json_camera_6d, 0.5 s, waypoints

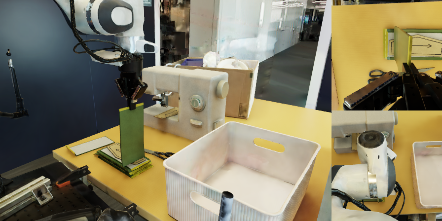R -111 -15 809, -2 95 32, -74 -23 63, 4. Camera 493, 0 -94 -33
{"arm": {"position": [-0.111, -0.015, 0.809], "rotation": [-0.673, 0.229, -0.704, -0.740, -0.230, 0.632], "gripper": 0.004}}

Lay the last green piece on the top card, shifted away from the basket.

{"arm": {"position": [-0.139, 0.003, 0.851], "rotation": [-0.683, 0.239, -0.690, -0.731, -0.225, 0.645], "gripper": 0.000}}
